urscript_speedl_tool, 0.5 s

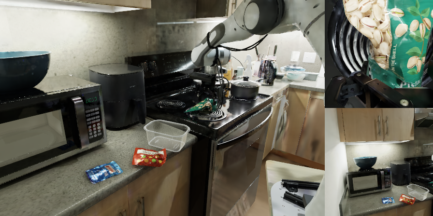R 246 369 1094, -1 100 0, -72 -1 69, 88. Camera 475, 0 34 94, 100 0 0

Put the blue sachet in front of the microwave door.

speedl(in_tool([0.000, -0.001, -0.014, 0.00, 0.00, 0.00]), a=5)
rq_move(0)
